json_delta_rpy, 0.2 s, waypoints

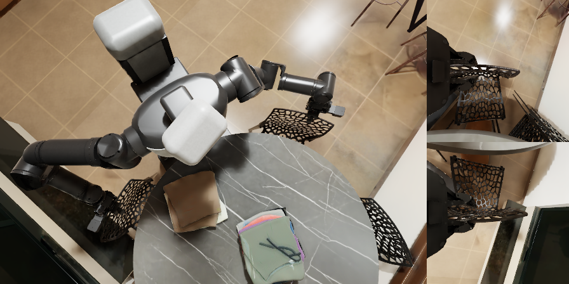R 82 -563 -51, 17 -28 -95, -81 -59 3, 25. L 235 637 -22, 15 18 -97, 62 -78 -5, 25. Camera 240 -35 1203, -15 10 -98, 55 84 0

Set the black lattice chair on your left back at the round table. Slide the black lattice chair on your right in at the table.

{"right": {"position": {"x": 6.6, "y": 6.4, "z": -2.1}, "rotation": {"roll": 0.5, "pitch": -0.1, "yaw": 1.1}, "grip": 0.00}, "left": {"position": {"x": 5.6, "y": -11.6, "z": -3.0}, "rotation": {"roll": -0.9, "pitch": -0.3, "yaw": -0.9}, "grip": 0.00}}
